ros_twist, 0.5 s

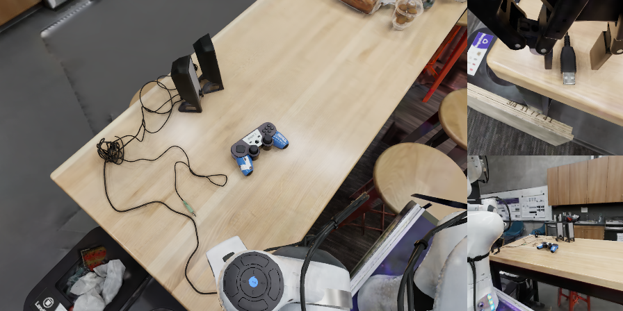R 249 245 20, 0 1 -100, 48 -88 -1, 40. Camera 241 283 745, 32 -32 -89, -70 -72 1

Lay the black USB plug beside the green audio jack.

twist: {linear: {x: -0.001, y: 0.000, z: -0.001}, angular: {x: 0.00, y: -0.01, z: 0.00}}
gripper: {position: 0.000}
